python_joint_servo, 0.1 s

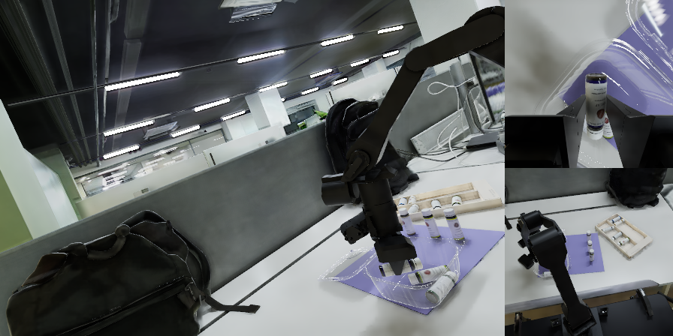R joints 20 114 71 -42 -2 -20, 344 132 67, 7 6 -100, 65 -76 0, 20. Camera -24 583 398, 86 -51 -6, -49 -78 -38
arm.servo_j([0.353, 1.996, 1.248, -0.737, -0.030, -0.357])
arm.gripper.move(0.020)

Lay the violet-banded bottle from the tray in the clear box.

arm.servo_j([0.354, 2.024, 1.225, -0.687, -0.029, -0.348])
arm.gripper.move(0.015)
